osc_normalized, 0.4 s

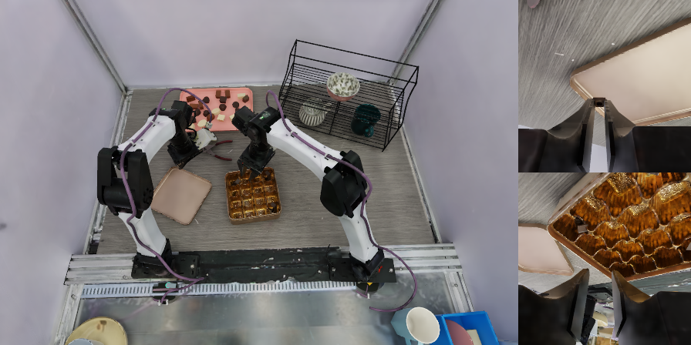R 273 52 125, 1 16 -99, -53 -83 -14, 25. L 335 288 73, 6 -2 -100, -82 -56 -4, 11. Camera -133 0 939, 45 2 -89, 2 -100 -1

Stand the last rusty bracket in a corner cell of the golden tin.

[0.026, -0.276, -0.051, -0.111, -0.268, 0.083, 0.43, 0.006, -0.081, 0.061, -0.029, 0.019, 0.151, 1.00]
